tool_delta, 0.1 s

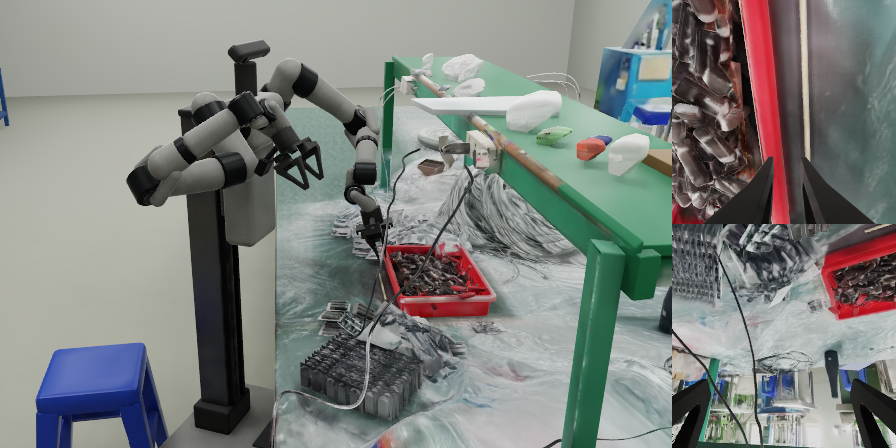R -56 467 1581, 55 81 -21, 34 2 94, 89. L 126 749 1804, 25 96 -12, -97 25 3, 17. Camera 840, 0 34 94, 100 0 0

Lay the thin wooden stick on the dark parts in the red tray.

L502510501500500499501
